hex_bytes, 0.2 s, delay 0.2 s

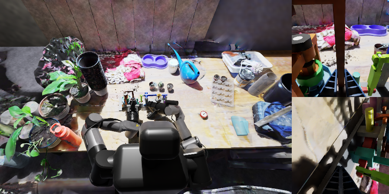R 0 1134 587, -73 56 40, -49 -83 26, 0. L -91 1046 597, -4 16 99, 100 0 4, 12. Camera 1154, 1 86 51, 100 -1 0

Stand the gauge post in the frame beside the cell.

803800800800800800FFF7F48047F8800800800FFF
